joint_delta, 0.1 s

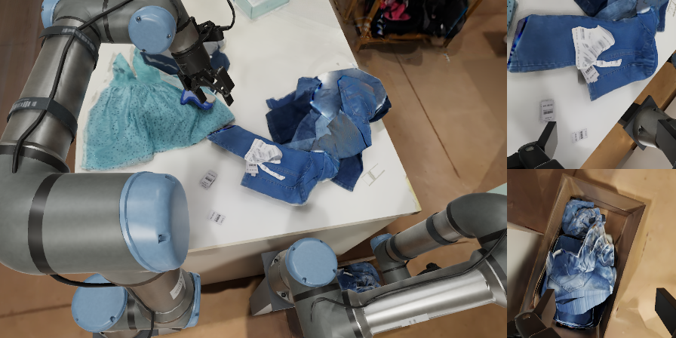R joints -176 -152 -127 18 93 -17, -89 -702 -265, 6 -17 -98, -94 -34 0, 87. L joints -98 -96 -89 -101 65 34, 423 -75 290, -32 -39 -87, -55 -67 50, 88. Camera -116 3 977, 43 -17 -89, -19 -98 10

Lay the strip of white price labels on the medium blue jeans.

done
